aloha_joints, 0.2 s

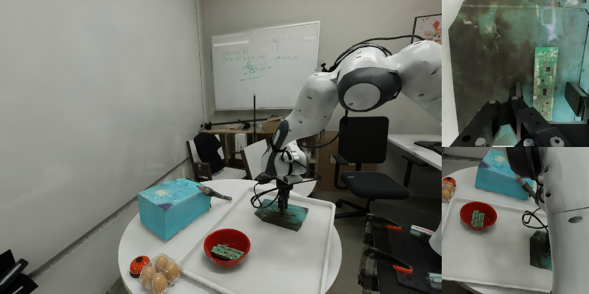R joints 23 52 -35 -117 60 149 124, 525 -154 23, 0 0 -100, 3 -100 0, 54. Camera 302 740 590, 50 -82 -27, -86 -51 -5
[0.409, 0.901, -0.604, -2.042, 1.054, 2.608, 2.157, 0.61]

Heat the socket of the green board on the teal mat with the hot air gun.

[0.419, 0.884, -0.615, -2.056, 1.045, 2.603, 2.162, 0.69]
